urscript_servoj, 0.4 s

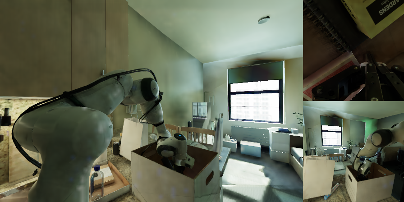R joints 12 55 -9 -101 69 165 -19, 655 8 18, 27 17 -95, 57 76 30, 0. Camera -105 -336 541, 80 59 1, 59 -80 -1
servoj([0.2129, 0.9623, -0.1536, -1.7668, 1.2039, 2.8750, -0.3285])
rq_move(255)

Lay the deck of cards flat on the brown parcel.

servoj([0.2779, 0.9310, -0.2356, -1.8547, 1.1715, 2.8911, -0.1541])
rq_move(254)
